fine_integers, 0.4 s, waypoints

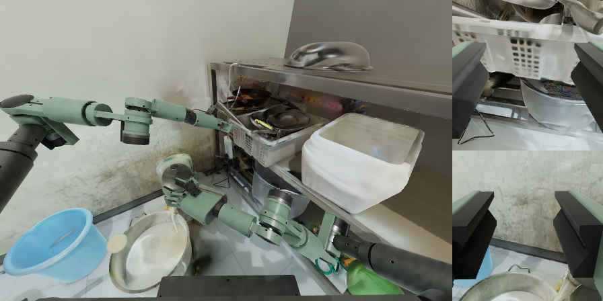R 435 182 741, 56 81 -16, 82 -57 -7, 35. L 656 -3 858, 62 -62 -47, -72 -69 -4, 49. Base. Camera 102 -3 1123, 81 1 -58, -1 -100 -2
43532,18233,74103,-18010,-8661,-14742,3549,65598,-300,85761,22095,-9764,13520,4912,0,0,0

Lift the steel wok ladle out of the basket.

43532,18233,74107,-18018,-8651,-14745,3748,62930,-2792,87042,21211,-10954,13811,5150,-1,0,-1
